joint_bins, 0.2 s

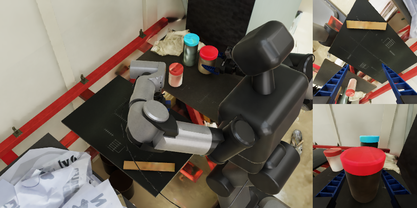R joints 22 -27 -11 -106 54 -23 -9, 404 -340 83, 97 23 -11, 23 -97 0, 91. L joints 60 146 79 -109 -64 -75 84, 350 186 202, 0 0 -100, 75 67 0, 101. Camera -157 756 1295, 38 -46 -80, -77 -64 0

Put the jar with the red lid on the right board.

125 127 125 132 127 132 131 126 128 128 128 128 128 128 128 255
